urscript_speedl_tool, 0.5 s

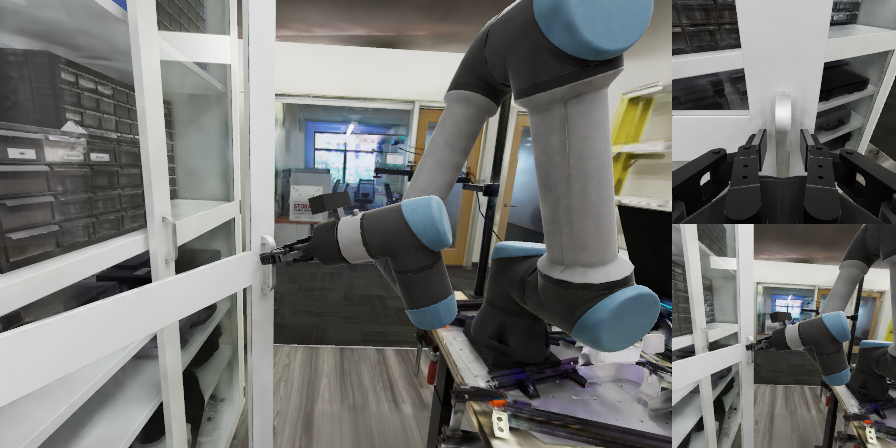R -104 165 490, -84 34 43, 46 0 89, 31. Camera 166, 1 20 98, 100 -5 0

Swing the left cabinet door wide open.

speedl(in_tool([-0.006, 0.020, -0.044, 0.30, -0.07, -0.13]), a=5)
rq_move(163)
